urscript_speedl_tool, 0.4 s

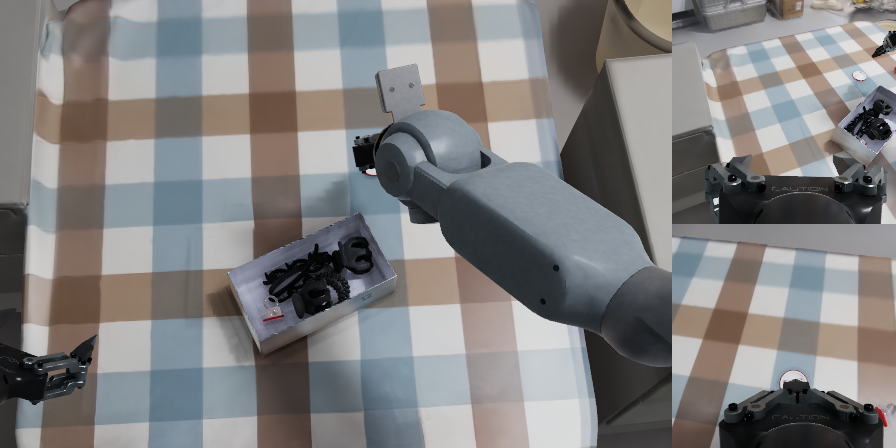R 55 1078 547, -11 86 49, 98 0 21, 0. L -285 941 273, 22 75 63, 95 0 -32, 90. Camera 1171, 0 93 38, 100 0 0

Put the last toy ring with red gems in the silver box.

speedl(in_tool([-0.065, -0.009, 0.068, 0.02, 0.00, -0.01]), a=5) # right
rq_move(83) # right
speedl(in_tool([0.000, 0.000, 0.000, 0.00, 0.00, 0.00]), a=5) # left
rq_move(28) # left
